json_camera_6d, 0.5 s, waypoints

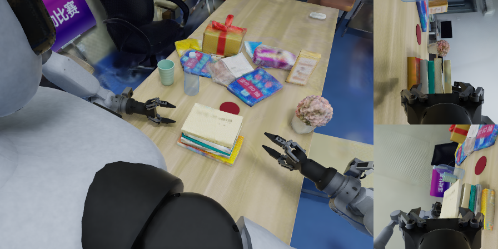R 238 49 634, -69 -52 50, 24 49 84, 90. L -47 -39 816, 98 18 -9, 4 -60 -80, 90. Camera 719, 0 -61 -79
{"right": {"position": [0.238, 0.049, 0.634], "rotation": [0.677, -0.705, 0.212, 0.243, 0.486, 0.840], "gripper": 0.090}, "left": {"position": [-0.047, -0.039, 0.816], "rotation": [0.201, -0.780, 0.593, 0.038, -0.599, -0.800], "gripper": 0.090}}

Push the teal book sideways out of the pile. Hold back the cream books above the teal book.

{"right": {"position": [0.226, 0.048, 0.728], "rotation": [0.744, -0.544, 0.388, 0.023, 0.600, 0.799], "gripper": 0.090}, "left": {"position": [-0.047, -0.039, 0.816], "rotation": [0.201, -0.780, 0.593, 0.038, -0.599, -0.800], "gripper": 0.090}}
